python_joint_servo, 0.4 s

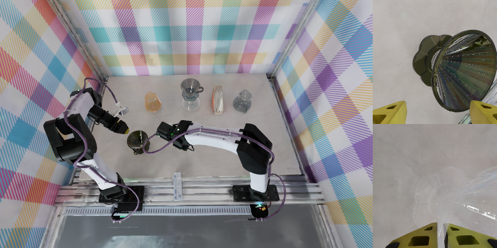R joints 63 111 85 -56 29 3, 245 5 103, 47 -11 -87, 74 -49 46, 5. L joints 17 104 79 -81 26 53, 281 314 122, -11 -50 -86, -50 -72 48, 50. Camera -108 0 854, 50 1 -87, -1 -100 -1
right.servo_j([1.108, 1.938, 1.478, -0.983, 0.501, 0.059])
right.gripper.move(0.005)
left.servo_j([0.290, 1.811, 1.383, -1.413, 0.462, 0.919])
left.gripper.move(0.050)

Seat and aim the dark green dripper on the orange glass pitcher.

right.servo_j([1.109, 1.887, 1.503, -1.027, 0.509, 0.057])
right.gripper.move(0.000)
